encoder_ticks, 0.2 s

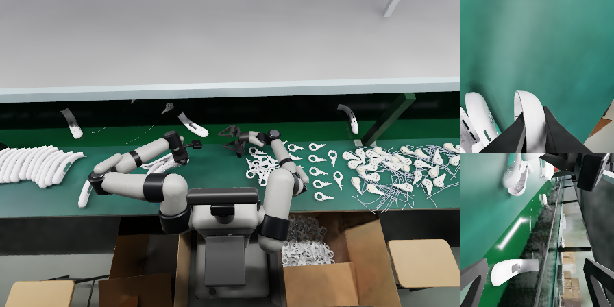R joints -16 23 -20 -82 -52 -72 -18, 439 24 138, 1 98 -20, 18 19 96, 89. L joints -50 67 -62 -126 10 64 -63, 329 215 112, -20 -10 -98, -91 -34 22, 12. Camera -189 -28 1194, 46 1 -89, -1 -100 -2
1861,2312,1817,1117,1457,1230,1838,89,1482,2812,1342,614,2158,2781,1328,12

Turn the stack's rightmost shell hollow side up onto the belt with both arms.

1861,2312,1817,1117,1457,1230,1838,89,1432,2822,1290,614,2063,2612,1208,0
